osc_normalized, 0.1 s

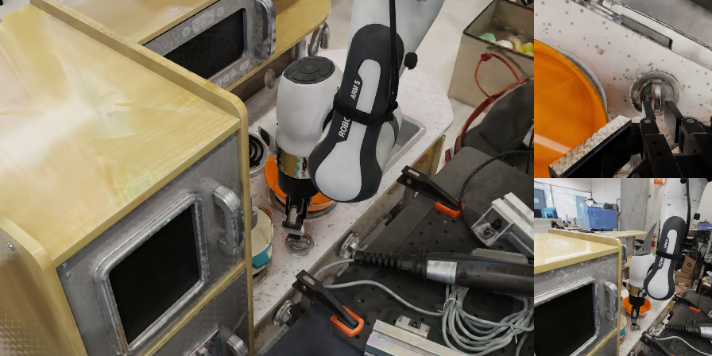R 503 -25 109, 1 0 -100, -49 87 -1, 18. Camera 34 556 991, 48 -51 -71, -73 -68 0

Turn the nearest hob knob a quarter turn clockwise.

[0.002, 0.001, 0.085, 0.000, 0.000, 0.000, 0.60]
